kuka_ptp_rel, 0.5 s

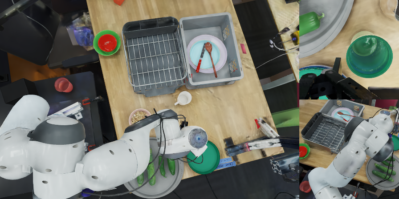R joints -37 36 24 -111 -24 142 15, 597 -145 113, -1 1 -100, 24 97 1, 88. Camera 442 -86 1114, 3 15 -99, 98 -18 0

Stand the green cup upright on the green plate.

PTP_REL {A1 -0.22, A2 0.36, A3 0.23, A4 0.19, A5 -0.42, A6 0.05, A7 0.26}
GRIP(88.6)
